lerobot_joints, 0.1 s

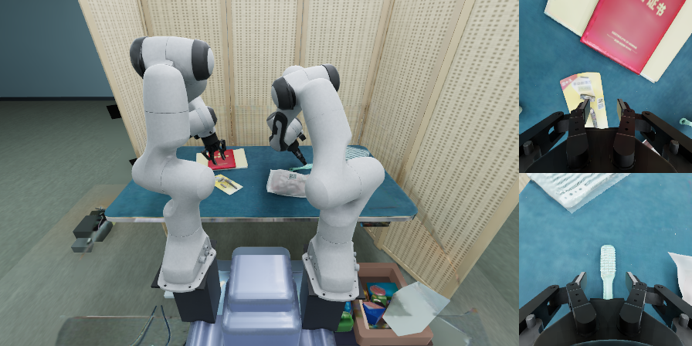R joints 33 37 -23 -110 -34 140 70, 630 -208 53, 16 -54 -83, -96 -30 1, 60. L joints -15 9 18 -137 -33 145 -58, 507 235 112, 7 -26 -96, 66 -71 24, 42. Camera -593 -40 728, 85 5 -53, 6 -100 0
{"right_j1.pos": 33.3, "right_j2.pos": 36.6, "right_j3.pos": -22.7, "right_j4.pos": -109.8, "right_j5.pos": -33.8, "right_j6.pos": 140.3, "right_j7.pos": 69.6, "right_grip.pos": 71, "left_j1.pos": -15.4, "left_j2.pos": 9.3, "left_j3.pos": 17.8, "left_j4.pos": -137.2, "left_j5.pos": -32.7, "left_j6.pos": 144.9, "left_j7.pos": -58.4, "left_grip.pos": 49}

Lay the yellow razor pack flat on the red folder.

{"right_j1.pos": 33.3, "right_j2.pos": 36.6, "right_j3.pos": -22.7, "right_j4.pos": -109.8, "right_j5.pos": -33.8, "right_j6.pos": 140.3, "right_j7.pos": 69.6, "right_grip.pos": 71, "left_j1.pos": -21.1, "left_j2.pos": 6.8, "left_j3.pos": 18.8, "left_j4.pos": -141.3, "left_j5.pos": -19.3, "left_j6.pos": 144.9, "left_j7.pos": -81.1, "left_grip.pos": 50}
